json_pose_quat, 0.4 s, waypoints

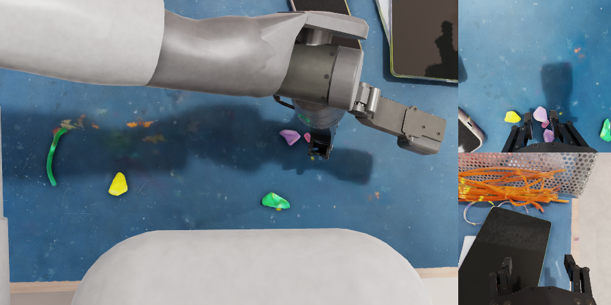R 474 -324 112, 79 23 -57, 27 -96 -1, 72. L 280 -83 31, -5 -16 -99, -97 24 1, 25. Camera 125 10 858, 15 5 -99, 2 -100 -4
{"right": {"position": [0.474, -0.324, 0.112], "rotation": [0.069, -0.878, -0.116, -0.459], "gripper": 0.072}, "left": {"position": [0.280, -0.083, 0.031], "rotation": [0.070, 0.613, -0.785, 0.050], "gripper": 0.025}}

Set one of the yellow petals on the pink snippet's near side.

{"left": {"position": [0.284, -0.085, 0.048], "rotation": [0.070, 0.610, -0.787, 0.056], "gripper": 0.032}}
